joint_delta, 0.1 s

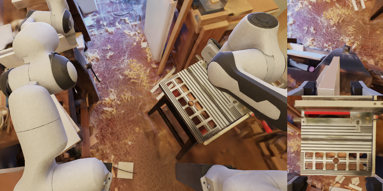R joints 7 -22 5 -146 2 123 113, 400 -215 265, -1 -1 -100, -84 -55 1, 77. L joints 18 59 -5 -62 15 126 116, 758 531 57, 5 16 -99, -89 -44 -11, 44. Camera 72 62 852, 37 2 -93, 4 -100 0

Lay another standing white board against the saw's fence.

R500500500500500500500501 L522478500456500524517502
